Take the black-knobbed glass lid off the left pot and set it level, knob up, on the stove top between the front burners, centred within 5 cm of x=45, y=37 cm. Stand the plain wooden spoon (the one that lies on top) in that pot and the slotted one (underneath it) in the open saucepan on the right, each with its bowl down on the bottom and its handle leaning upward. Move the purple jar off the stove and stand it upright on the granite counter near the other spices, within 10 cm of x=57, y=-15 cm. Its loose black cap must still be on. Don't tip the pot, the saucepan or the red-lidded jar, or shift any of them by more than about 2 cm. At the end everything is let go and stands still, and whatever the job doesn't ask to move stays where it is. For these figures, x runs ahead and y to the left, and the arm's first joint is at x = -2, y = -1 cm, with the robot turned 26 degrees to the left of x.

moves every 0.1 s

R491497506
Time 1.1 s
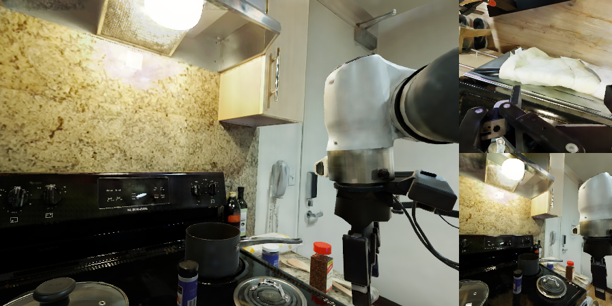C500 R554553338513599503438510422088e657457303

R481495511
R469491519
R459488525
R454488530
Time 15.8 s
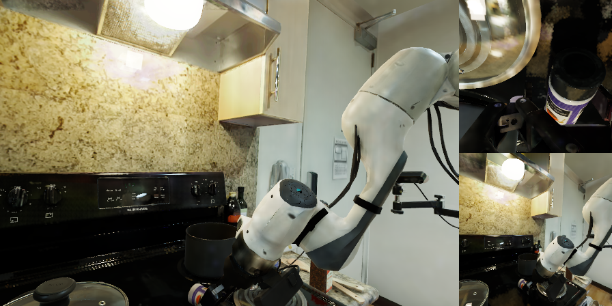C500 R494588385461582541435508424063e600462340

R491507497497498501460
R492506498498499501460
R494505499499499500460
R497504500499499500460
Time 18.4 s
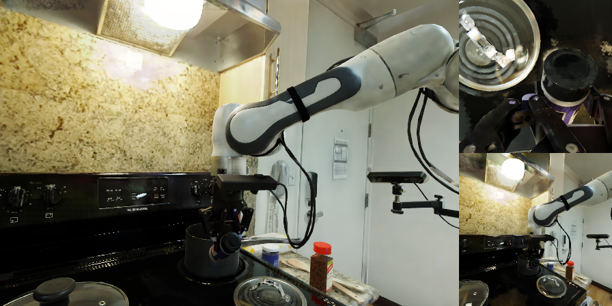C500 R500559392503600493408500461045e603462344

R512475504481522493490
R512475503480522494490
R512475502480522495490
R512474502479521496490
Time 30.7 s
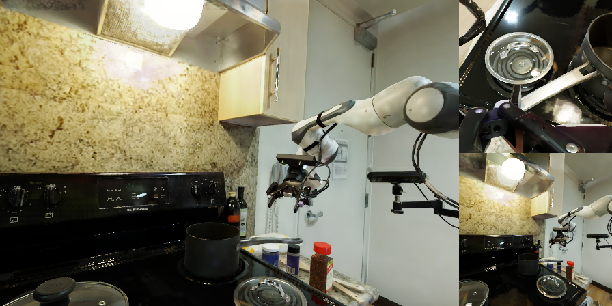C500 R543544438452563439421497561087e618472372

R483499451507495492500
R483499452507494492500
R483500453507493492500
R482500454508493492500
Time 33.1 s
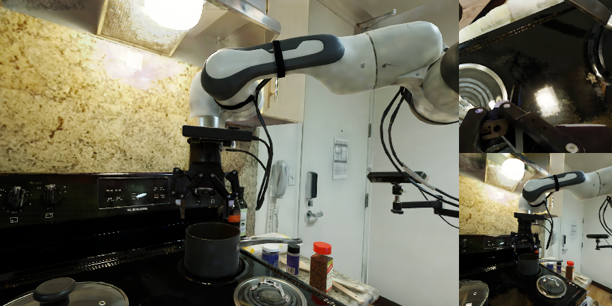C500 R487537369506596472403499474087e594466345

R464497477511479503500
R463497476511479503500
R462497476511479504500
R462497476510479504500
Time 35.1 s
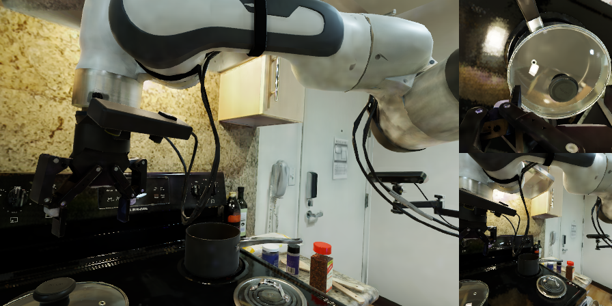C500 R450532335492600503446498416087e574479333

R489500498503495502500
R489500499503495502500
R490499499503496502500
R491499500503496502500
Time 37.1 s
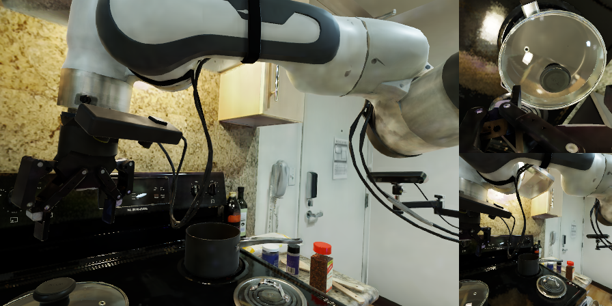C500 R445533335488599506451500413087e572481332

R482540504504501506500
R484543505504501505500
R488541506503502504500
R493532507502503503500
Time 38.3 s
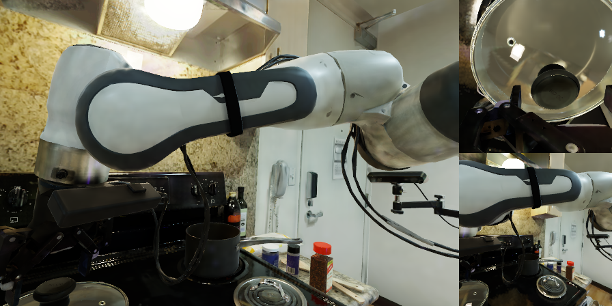C500 R435555336481598509453499412087e568487334

R503511504501503500500
R503511505501503500500
R503509505502503500500
R503506505502503500500
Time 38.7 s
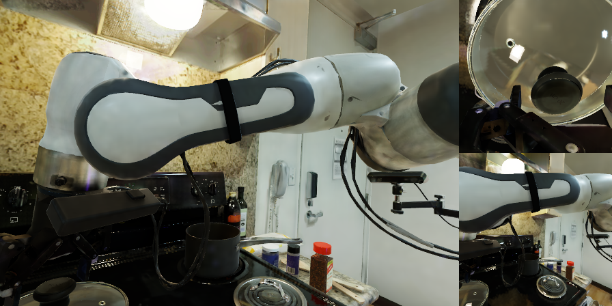C500 R435557336481598509453499412087e568487334

R504504504501503500500
R504503503501503500500
R504503503501503500460
R504502503501503500460
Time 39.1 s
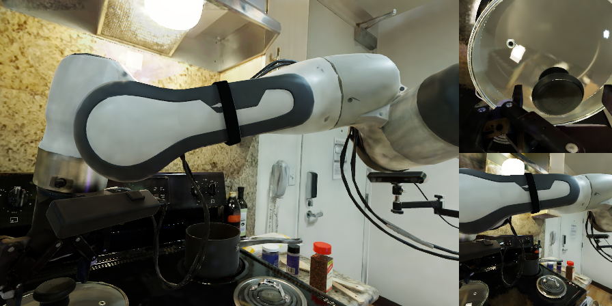C500 R435558337481598510453499412084e568487334

R504502503501503500460
R504501502501502500460
R504499501501501500460
R504498499500501500460
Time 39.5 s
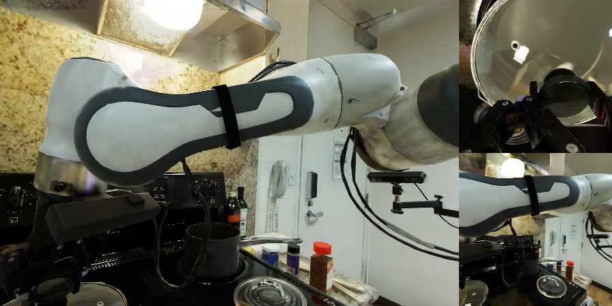C500 R435559337481598511451500413055e568487334

R504498499500500500460
R503498499500500500460
R503498499
R502498499
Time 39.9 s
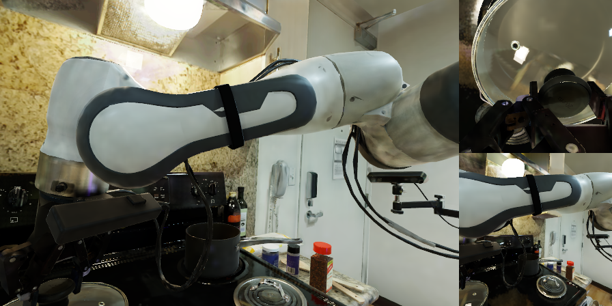C500 R435559337481597511450500413055e568486333

R502498500
hold
hold
hold
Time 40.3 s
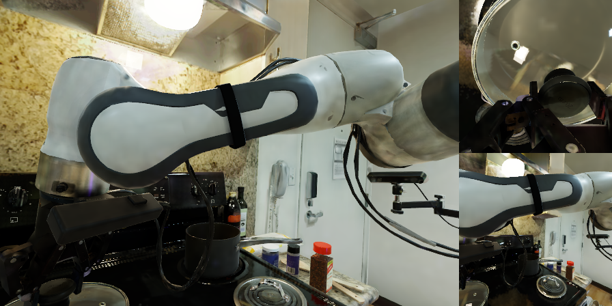C500 R436559337481597511451500413055e569486333

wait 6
R499498499
R499498499
R499498499
R499488499
R499477499
R500463499
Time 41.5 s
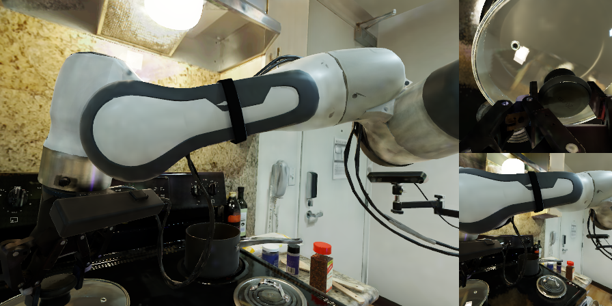C500 R436556338480597511451500413055e570485333

R501453500
R512458506
R522468511
R532483518
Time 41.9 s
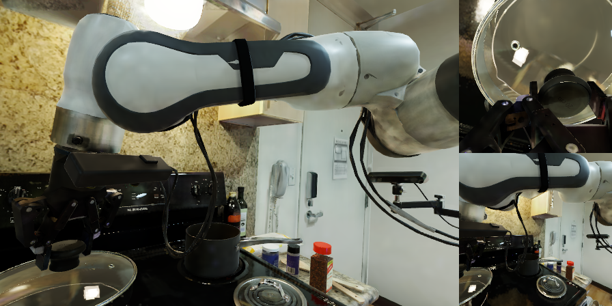C500 R439543339479597511451499413055e573480333

R542495523
R547501524
R548503523
R548502522
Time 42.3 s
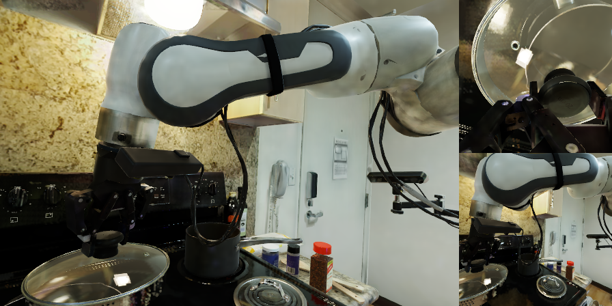C500 R449542346482598510450500413055e582472335

R548501521
R548500520
R548500520
R547499520
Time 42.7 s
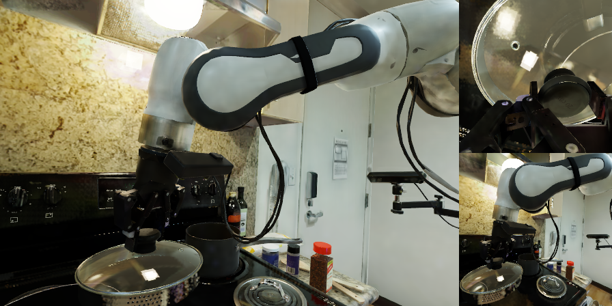C500 R464543355483598510450500413055e594463334

R546499520
R545498521
R544498521501499503490
R542501521501499503490
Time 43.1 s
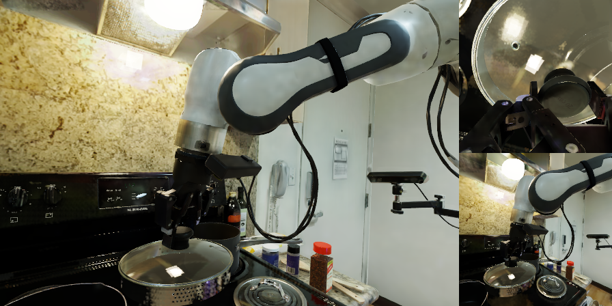C500 R478543361483598509450499413055e605458331

R540505521502499503490
R530518516502499502490
R519529510502499502490
R507539503501499503490
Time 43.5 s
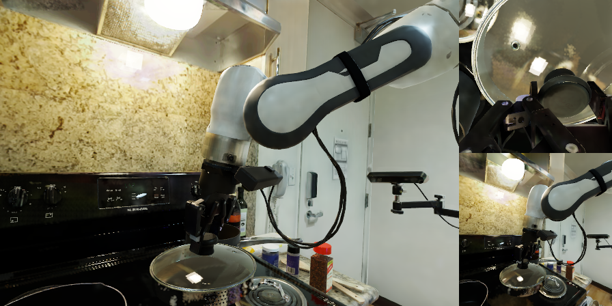C500 R488548366483598510449500414055e612455328

R499544500501498503490
R495545500501498503490
R491543501
R488531502
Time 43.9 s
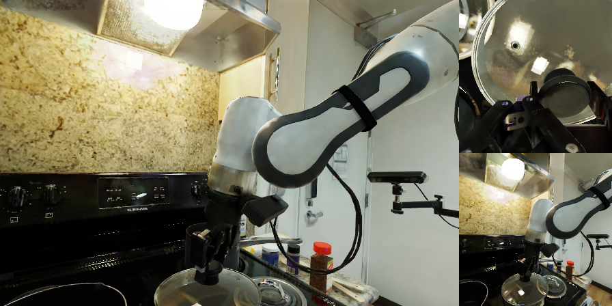C500 R491563365482598509450499413055e610456330

R487527503
R486522503502499502490
R486520503502500502490
R486518502502500502490
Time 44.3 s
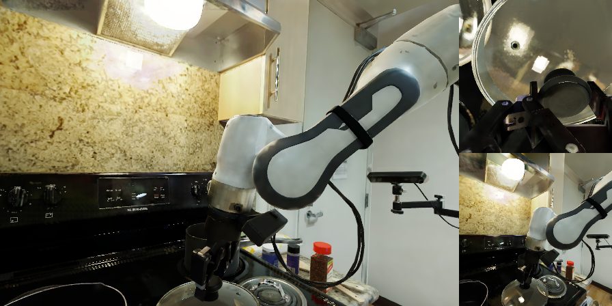C500 R491570366482598509451499413055e607457332

R486516501502500502490
R486513501502500502490
R486511501503500502490
R486510501503500502490
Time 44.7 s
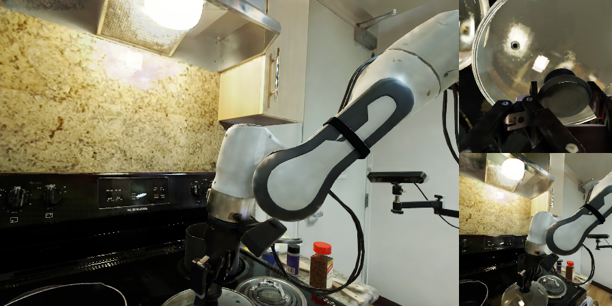C500 R491574366483598509451499413055e606458334

R486509500502500502490
R486509499502500502490
R486509499502500502490
R486507499502500502490
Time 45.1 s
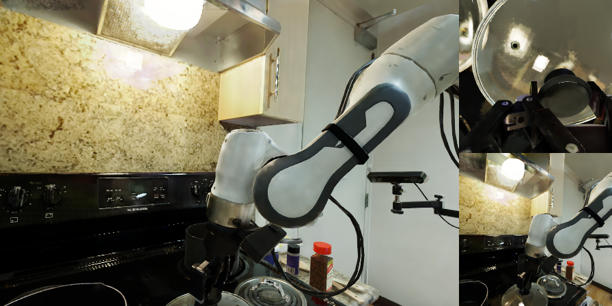C500 R491576366483598509450499413055e605458334

R486505499502500502490
R486502499502500503490
R486501499502500503490
R487501499502499502490
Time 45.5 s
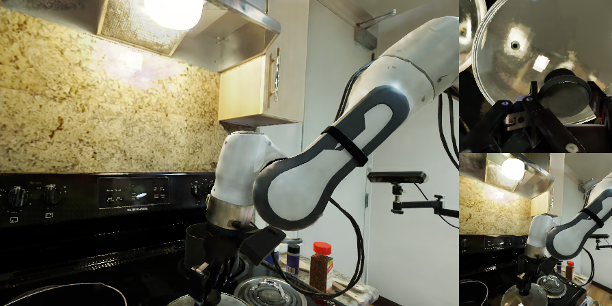C500 R491577366482598509450499413055e604458335

R487501499502499502490
R488501499
R490501500
R492500501
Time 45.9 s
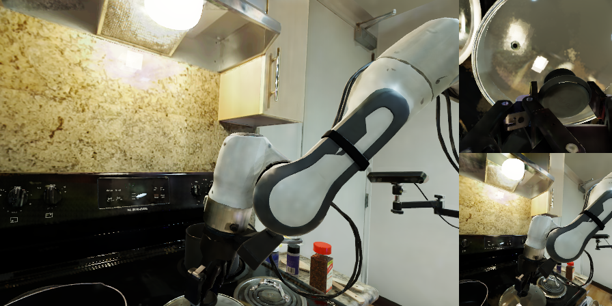C500 R489577366481598510451500413055e603459335

R495499502
R497499502
hold
hold
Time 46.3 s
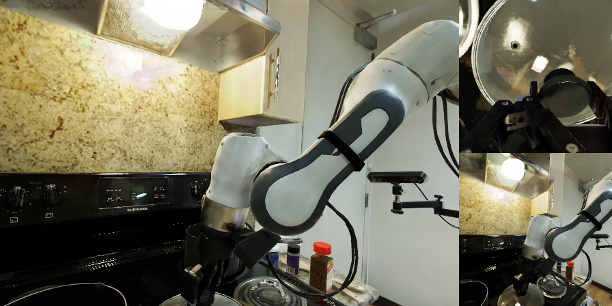C500 R487577366480597510451499413055e602459336

hold
hold
R502499499500500500515
R502499499500500500515
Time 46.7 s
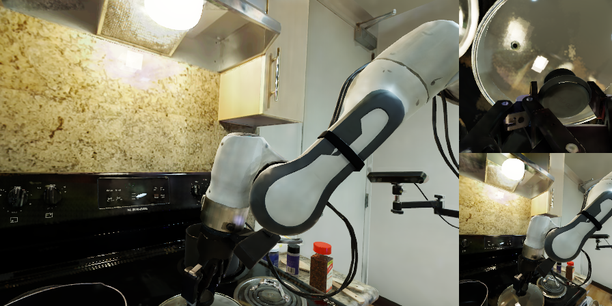C500 R487577366480597510451499413058e602459336

R502500499500500500515
R502500499500500499509
R505503498
R505503498
R505503499
R506503499
R506503499
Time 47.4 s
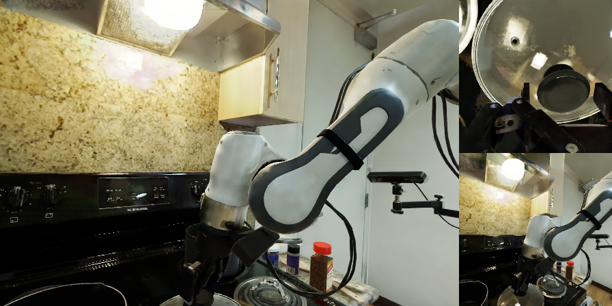C500 R487576366480597511451499413070e602459335

R505503499
R503502500
R502489500
R501477500
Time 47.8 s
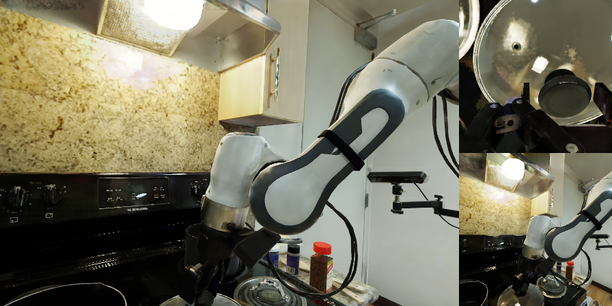C500 R488577366481598511451500413070e603459335

R500455500
R499438499
R503429501499501501500
R508429503
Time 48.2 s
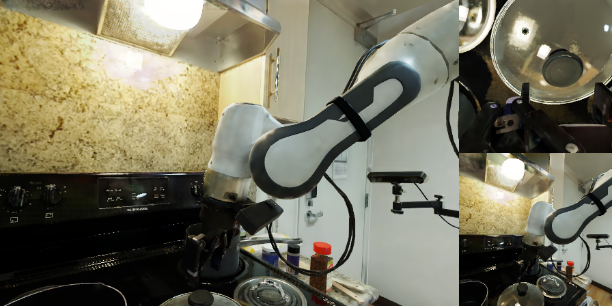C500 R489564367482597513449502414070e608456331

R519445508498501501475
R527461515497502500475
R534479520497503500478
R539492523497504500488
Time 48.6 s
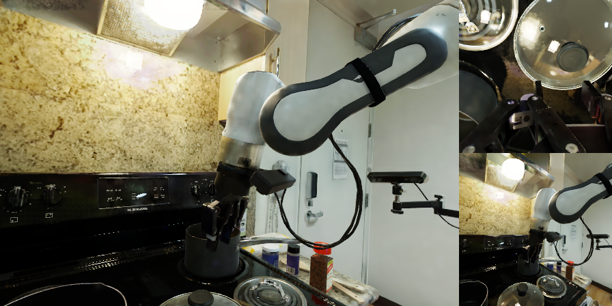C500 R496548372483598513446502416045e617453325

R542499523497504500500
R543501522497504500500
R544500521497504500500
R544499521498504501500
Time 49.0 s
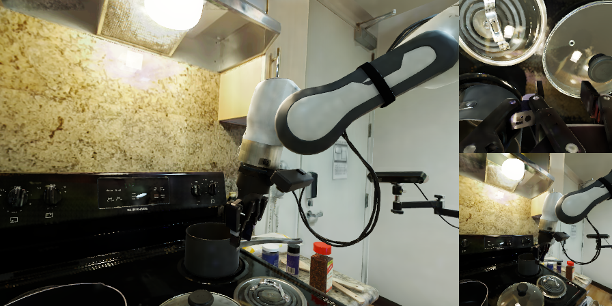C500 R509549380485598513441502420044e623452322

R543498520498504501500
R543498520498504501500
R542498520498505501500
R542498521498505501500
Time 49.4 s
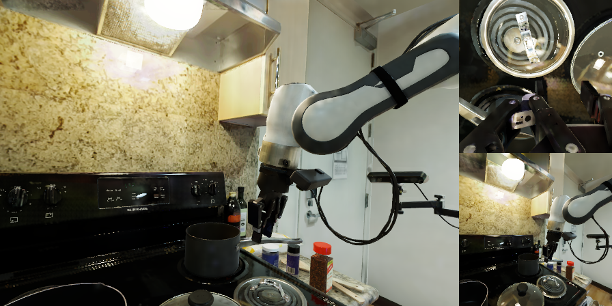C500 R522549387487598514435502424044e629452319

R542499521497504502500
R541499521497504502500
R541499521498504502500
R541498521498504501500
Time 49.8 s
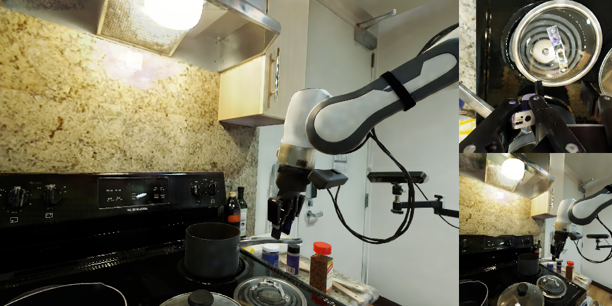C500 R533549394488598514431502427044e633451316

R540498520498504501500
R540498521498504501500
R540498522498504502500
R540498522498504502500
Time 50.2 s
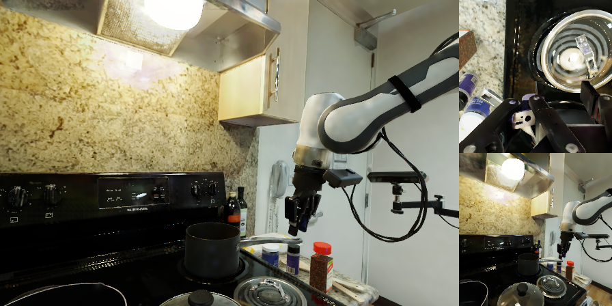C500 R546549401490599513427502432044e637452314

R540498522499504502500
R540498522499504501500
R540500522499504501500
R540502523499504501500
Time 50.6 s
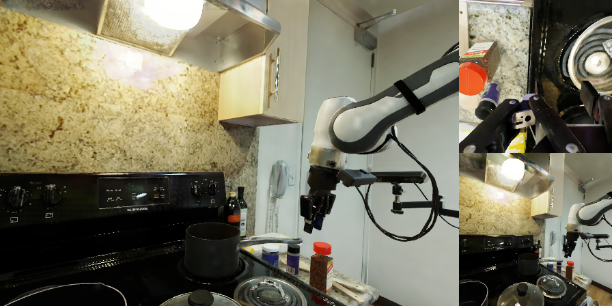C500 R560550408490599512422500438044e640452312

R540505524499503500500
R541507524500503500500
R540511523500503500500
R540514523501503500500
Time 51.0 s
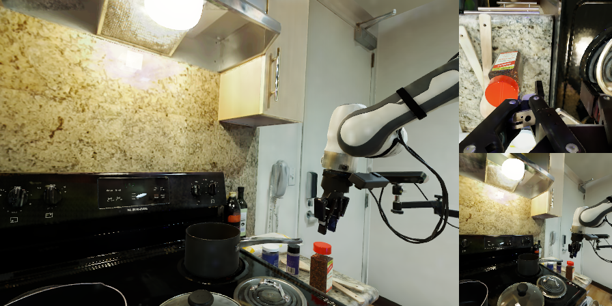C500 R571552414491599511419499442044e641452312

R538518523501502500500
R536521524502502501500
R534525524502501501500
R532529525503501501500
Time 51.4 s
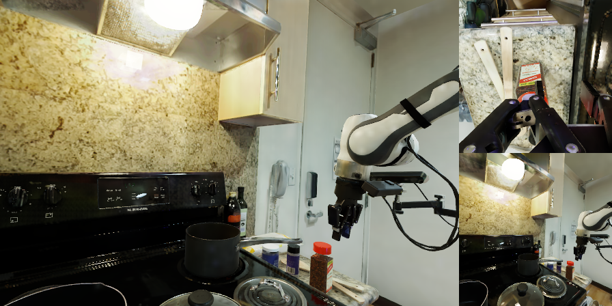C500 R584558418492599509416499446044e642452313

R530533525503501500500
R529536524
R526538522502500500500
R523536521
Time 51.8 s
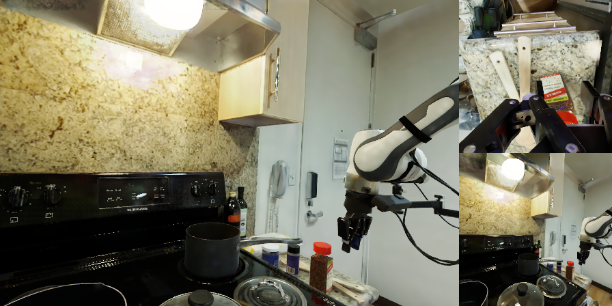C500 R592567421493599510415499448044e641452316

R518530519503500500500
R515525518503500501500
R512520517503499501500
R511517516503499501500
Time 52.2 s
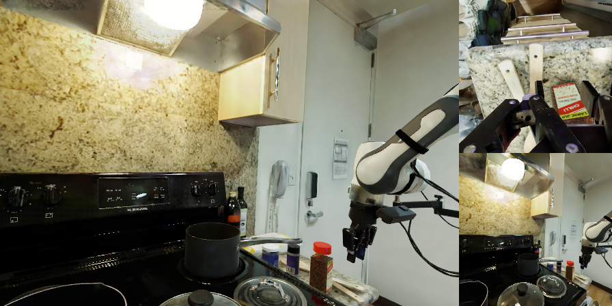C500 R598575423493599509414499449044e639451321

R509515515503499501500
R507513514503499501500
R505510513503499501500
R505509513503499501500
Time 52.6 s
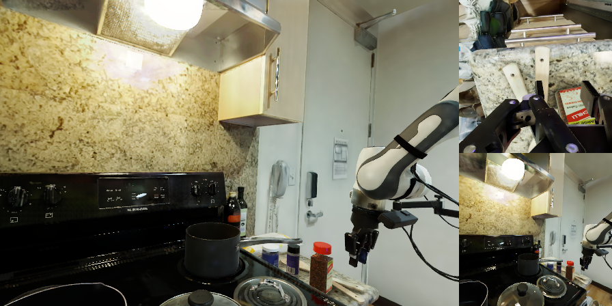C500 R600578424494599509414499449044e638451323

R506509513503499501500
R507510513503499501500
R506510512503499501500
R504508512503499501500
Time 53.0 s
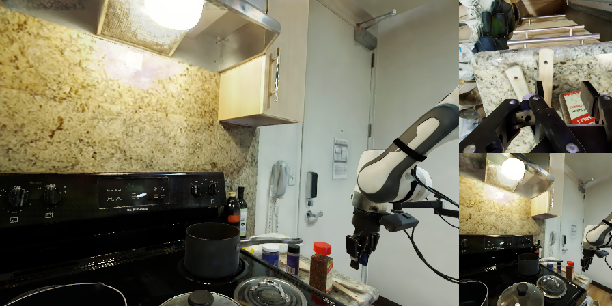C500 R601580425494599509414500449044e637452325

R503505511503499502500
R502503511503499502500
R501502511503499502500
R501502511502499502500
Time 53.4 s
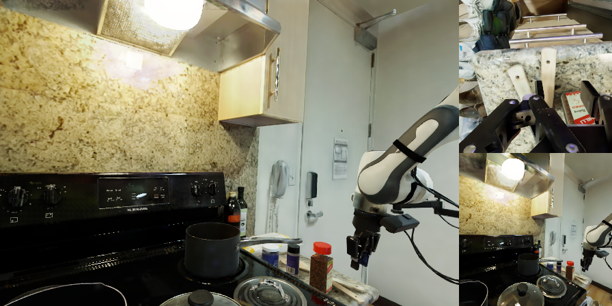C500 R602581425494599510414500449044e637452325

R500503508
R500502506
R499501504
R499500503
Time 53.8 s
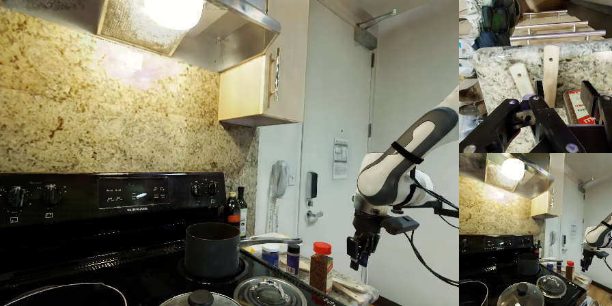C500 R602582427492599511415499448044e636452327

R499499502
R499498502
R499498502
hold
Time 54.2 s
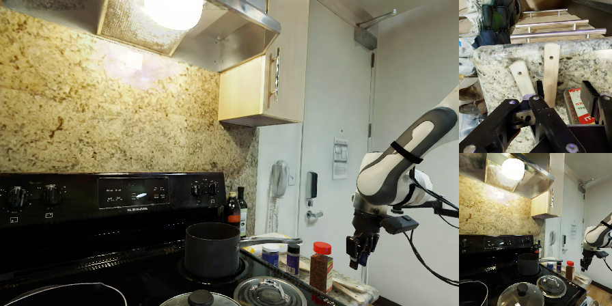C500 R602581428492599512415499448044e636452327

hold
hold
hold
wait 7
R499509500
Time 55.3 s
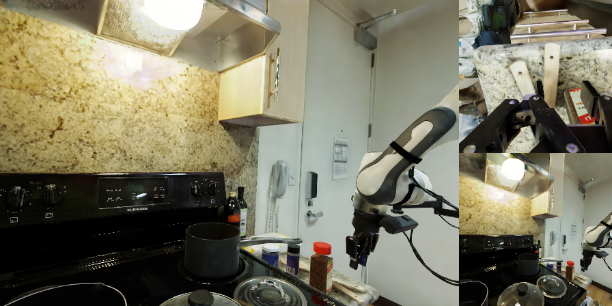C500 R602582428492599511414499448044e636452328

R498519501
R497530503
R496539506
R495543508
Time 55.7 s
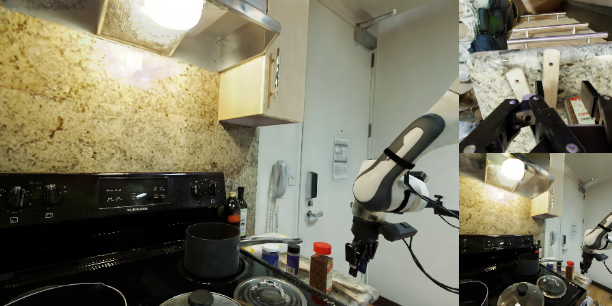C500 R601588427492599509414498448044e633452333

R496542509
R497535508503499499500
R498528509503499499500
R498521509503499500500
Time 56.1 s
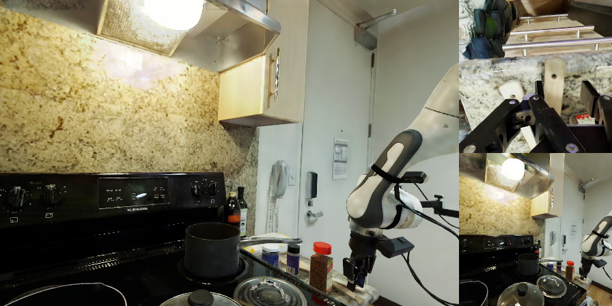C500 R601599428493599509415498448044e627454341

R498517509503500500500
R498514508504500500500
R497513507504500500500
R497512506503499500500
